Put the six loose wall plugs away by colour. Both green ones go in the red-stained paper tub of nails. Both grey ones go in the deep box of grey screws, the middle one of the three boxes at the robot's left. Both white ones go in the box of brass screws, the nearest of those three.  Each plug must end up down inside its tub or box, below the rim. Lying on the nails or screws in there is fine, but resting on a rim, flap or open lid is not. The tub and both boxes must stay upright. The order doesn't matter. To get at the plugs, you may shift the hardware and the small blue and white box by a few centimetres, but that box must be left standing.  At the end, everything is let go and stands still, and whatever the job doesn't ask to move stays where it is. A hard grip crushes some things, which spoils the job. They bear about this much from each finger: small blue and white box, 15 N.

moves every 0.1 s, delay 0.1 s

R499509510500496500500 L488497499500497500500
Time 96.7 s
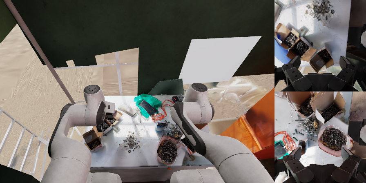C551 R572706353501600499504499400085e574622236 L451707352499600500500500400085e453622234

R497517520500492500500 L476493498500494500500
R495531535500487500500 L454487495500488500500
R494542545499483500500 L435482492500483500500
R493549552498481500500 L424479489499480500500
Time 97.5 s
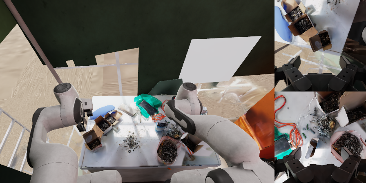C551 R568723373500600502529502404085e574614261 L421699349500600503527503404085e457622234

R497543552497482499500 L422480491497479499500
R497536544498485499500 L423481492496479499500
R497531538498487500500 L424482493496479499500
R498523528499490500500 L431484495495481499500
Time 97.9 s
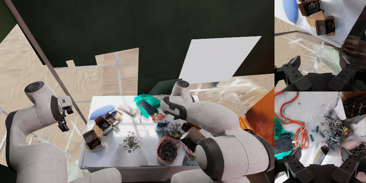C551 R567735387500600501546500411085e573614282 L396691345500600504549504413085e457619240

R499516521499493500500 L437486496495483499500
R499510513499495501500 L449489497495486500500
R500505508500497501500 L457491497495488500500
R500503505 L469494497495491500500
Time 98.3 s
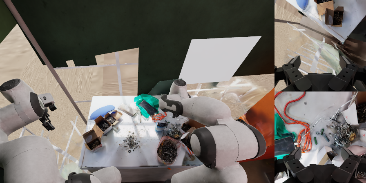C551 R566739391501600500550500413085e572615289 L381687344500600504560503420085e455617246

R499502503 L477496497496494499500
R499503502 L486498497496496499500
R499503502 L492500497496497499500
R499503502 L496501497497498499500
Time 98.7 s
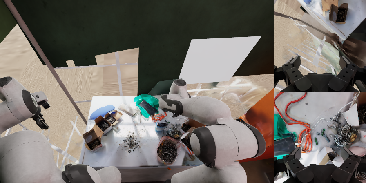C551 R566739392500600500551500414085e572615290 L375686344500600503565502424085e453616251

R499503501 L497501497497498499500
R499502501 L497501496497499499500
L497501496497499499500
L497501497
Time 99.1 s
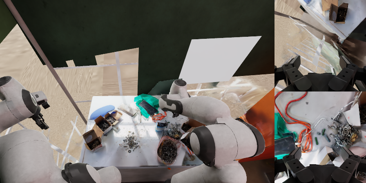C551 R566740392500600500551500414085e572616291 L375686344500600501565501424085e453615252

L497501498
L498501499
hold
hold
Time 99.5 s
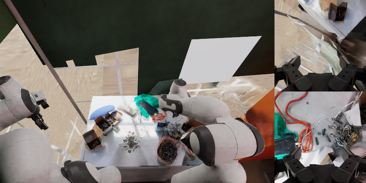C551 R566740392500600500551500414085e572616291 L374686343501600500566499424085e452615253

hold
hold
hold
R504511499500504500460
R507523499500508500460
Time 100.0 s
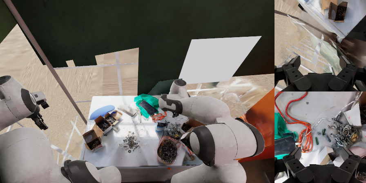C551 R566740392499600500551500414081e572616292 L374686343501600500565499424085e452615253

R513543499499514500460
R517559497499519499460
R518564497499521499465
R517563497499521499475
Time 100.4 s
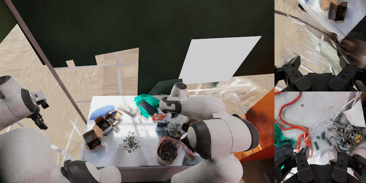C551 R569750393499600500541501409047e572618298 L374686343501600500565499424085e452615253

R513552498499518499484
R510542499500515500494
R506528500500510500500
R503518500501507500500
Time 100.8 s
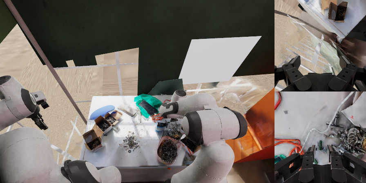C551 R574766392500600499527499404026e571622309 L374686343501600500565499424085e452615253

R501509501501505500500
R499503501501504500500
R499501501500503500500
hold
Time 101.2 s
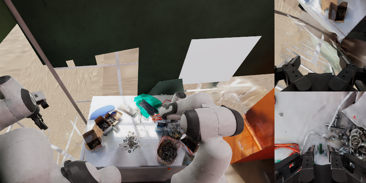C551 R574769392500600500524500403026e571624312 L374686343501600500565499424085e452615253

hold
R499504501
R499508501
R499508501
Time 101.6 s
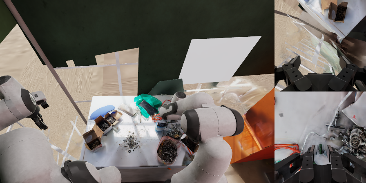C551 R574769392500600500523500403026e571624312 L374686343501600500565500424085e452615253

R498511502
R498513502
R498513502
R498514502
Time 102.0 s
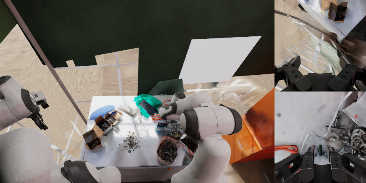C551 R574772392500600500522500403026e571625314 L374686343501600500565499424085e452615253

R498513502
R498510502
R498510502
R498510502
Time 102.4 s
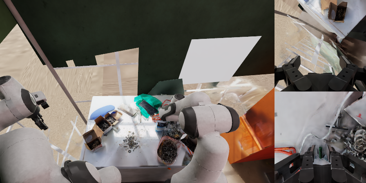C551 R574775392500600499522499402026e570626316 L374686343501600500565499424085e452615253

R498507502
R499507501
R499506501
R499505501
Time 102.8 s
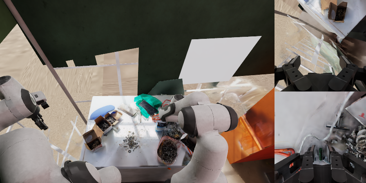C551 R574777392500600499522499402026e570627318 L374686343501600500565499424085e452615252

R498505501
R498504501
R498503501
R498503501
R498503501
R498503501
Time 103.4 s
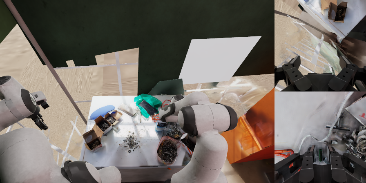C551 R575777392500600499522499402026e571628318 L374686343501600500565499424085e452615252

R498503501
R498502501
R498502500
R498502500
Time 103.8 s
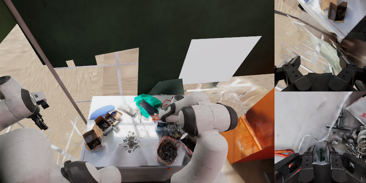C551 R574778392500600500521500402026e571628318 L374686343501600500565499424085e452615252

R498502500500500500474
R498502500500500500474
R498502500500500500478
R499503498500500500488
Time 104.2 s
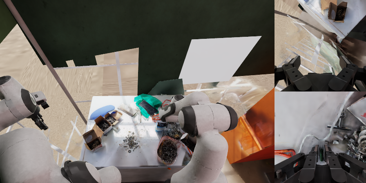C551 R574777392500600500521500402007e571628318 L374686343501600500565499424085e452615252

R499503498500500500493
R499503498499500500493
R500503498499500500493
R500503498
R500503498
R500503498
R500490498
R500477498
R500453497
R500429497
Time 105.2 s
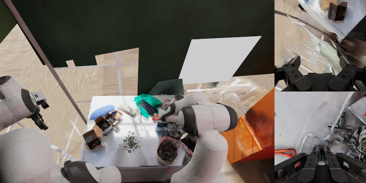C551 R574777393500600500521500402007e571627317 L374686343501600500565499424085e452615252

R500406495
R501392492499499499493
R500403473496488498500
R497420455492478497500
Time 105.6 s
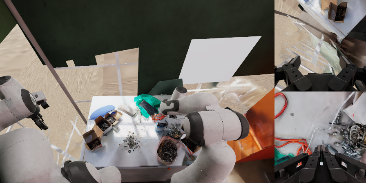C551 R573756395498600500523500403001e572621305 L374686343501600500565499424085e452615252

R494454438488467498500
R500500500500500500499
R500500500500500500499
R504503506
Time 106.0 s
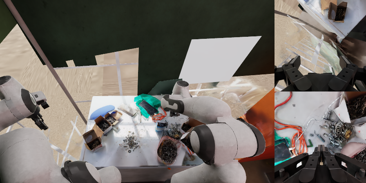C551 R570743389499600495537496407001e573616292 L374686343501600500565499424085e452615252

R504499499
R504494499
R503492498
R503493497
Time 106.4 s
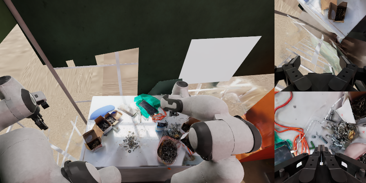C551 R570745390499600495536496407001e572617295 L374686343501600500565499424085e452615252

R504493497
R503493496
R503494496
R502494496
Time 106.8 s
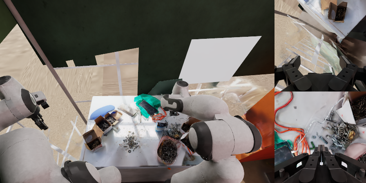C551 R571744390499600495536496407001e572616294 L374686343501600500565499424085e452615252

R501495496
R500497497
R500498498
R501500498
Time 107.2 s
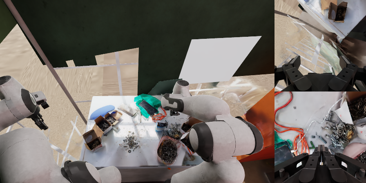C551 R571743390499600494536495407001e573616293 L374686343501600500565499424085e452615252

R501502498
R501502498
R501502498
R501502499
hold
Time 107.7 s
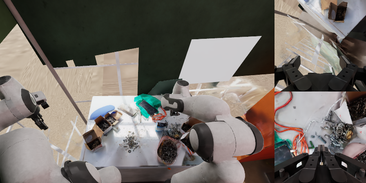C551 R571743389499600494537495407001e573616293 L374686343501600500565499424085e452615252

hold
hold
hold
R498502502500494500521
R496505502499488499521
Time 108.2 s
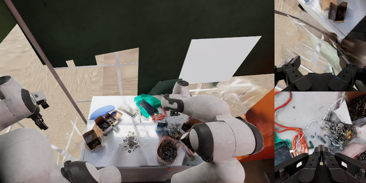C551 R571743389499600494537495407003e573616293 L374686343501600500565499424085e452615252

R492510504497477499518
R488515505495469499509
R485519507493464499500
R484522509491461499500
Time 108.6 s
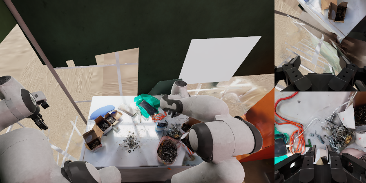C551 R569744389502600493557493418023e572616294 L374686343501600500565499424085e452615252

R485523512490460499500
R485523513489460500500
R485523514488460501500
R485523514488460502500
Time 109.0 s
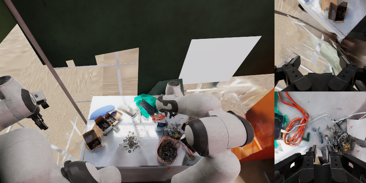C551 R565749389507599487584487448023e570619300 L374686343501600500565499424085e452615252

R485523514487460502500
R485523514487460503500
R484523514486460503500
R484523514486460504500
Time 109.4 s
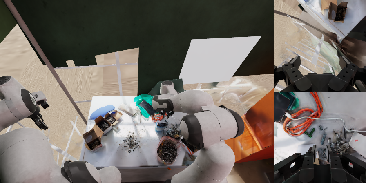C551 R562754390513597481598485488023e568622308 L374686343501600500565499424085e452615252

R484523514486461505500
R484523513485463506500
R486522513486467506500
R488521512487470505500
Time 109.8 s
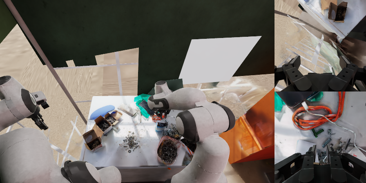C551 R557759392518595475595489528023e566626315 L374686343501600500565499424085e452615252

R490519511489476505500
R491517510490480504500
R494516508492487504500
R496516506494492503500
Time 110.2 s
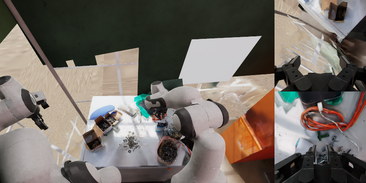C551 R555762393522593471586496552023e565629320 L374686343501600500565499424085e452615252

R498514505496496502500
R498511504497498501500
R497508505497499501500
R496507505
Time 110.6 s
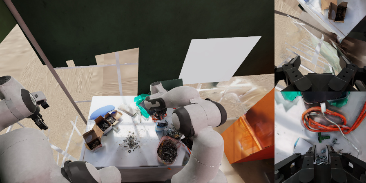C551 R555765393522593470583498556023e565631322 L374686343501600500565499424085e452615252

R496506505
R496506505
R497506505
R498505504
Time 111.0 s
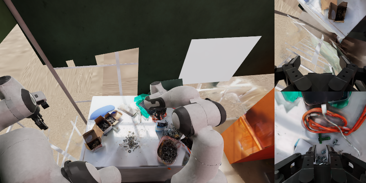C551 R555765394522592469583499556023e565632323 L374686343501600500565499424085e452615252

R499503502
hold
hold
R500498499
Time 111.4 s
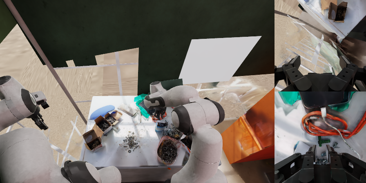C551 R554767395522592468583500556023e565633325 L374686343501600500565499424085e452615252

R500498499
R500498498
R500498498
R500498498
R500498498
R500498498
R500498498
R500498498
R500498498
R500498498
R500499498
R500500498
R500500498
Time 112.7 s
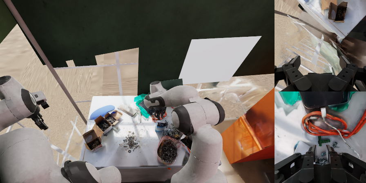C551 R554766395522592468583500556023e565633324 L374686343501600500565499424085e452615252

hold
hold
hold
hold
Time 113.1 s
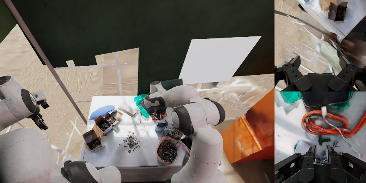C551 R554766394522592468583500556023e565633324 L374686343501600500565499424085e452615252

hold
R500504500
R500507500
R500508500
R500511501
R499513502500499500500
R499514503
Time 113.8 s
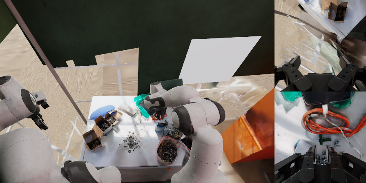C551 R555767393522592467583501556023e565633324 L374686343501600500565499424085e452615252

R499517503
R499519504
R500519504
R501519504
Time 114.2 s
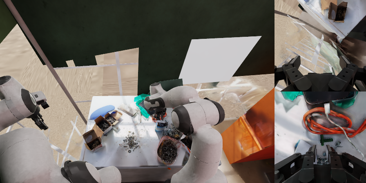C551 R554768392522592467582501557023e565633325 L374686343501600500565499424085e452615252

R502519504
R502517504
R503516505
R504516505
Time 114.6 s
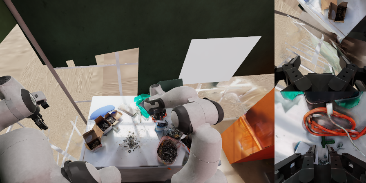C551 R554771391521592466582502557023e565634326 L374686343501600500565499424085e452615252

R504515505
R504515504
R504513504
R504512505
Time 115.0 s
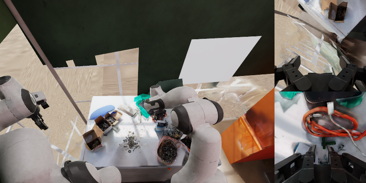C551 R554772391521592466582502557023e565634326 L374686343501600500565499424085e452615252

R504511506
R503510507
R503510507
R503510507
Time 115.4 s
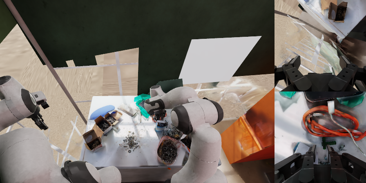C551 R555773390521592467582502557023e565635326 L374686343501600500565499424085e452615252

R503509506
R502507505
R500503504
R499502504
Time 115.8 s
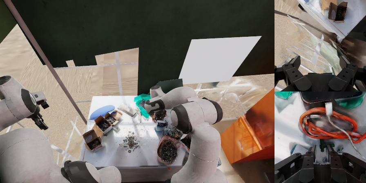C551 R555775391522592467582501558023e565635327 L374686343501600500565499424085e452615252

R499502503
R500502502
hold
hold
